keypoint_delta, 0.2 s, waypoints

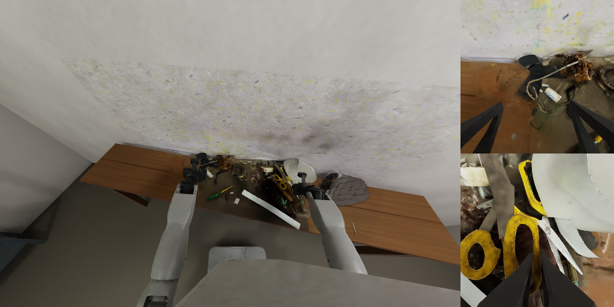R 428 829 343, -8 82 56, 100 8 2, 12. L -210 721 412, -1 59 80, 99 11 -7, 89. Base. Camera 944, 0 80 60, 100 0 0

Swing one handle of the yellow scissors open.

R487474489513497507490494507 L508511467512494498513498507 B499500500
